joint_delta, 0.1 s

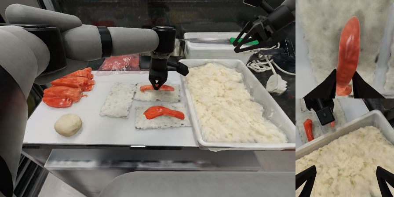R joints -72 66 -51 -90 45 36 -74, 528 -234 215, 10 64 -76, 90 -39 -21, 87. L joints -73 21 -72 -90 -3 56 -75, 521 27 44, -1 4 -100, -100 6 1, 22. Torso joints 709. Base. Camera 66 60 444, 69 1 -72, 0 -100 0

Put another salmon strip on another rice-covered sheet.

R500500500500500500500501 L512495498507495500507517
